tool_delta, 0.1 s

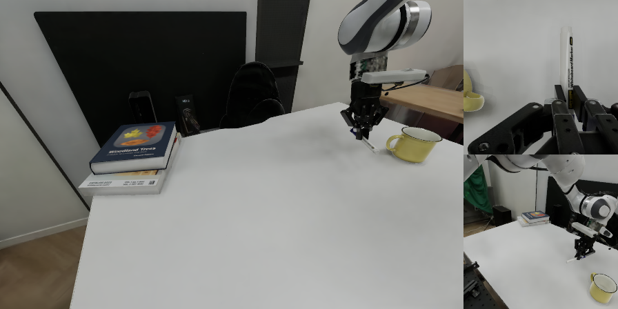R 403 296 507, 5 92 -39, -100 4 -4, 15. Camera 377, -1 58 82, 100 2 0

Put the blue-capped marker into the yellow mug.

R537482431504495529485
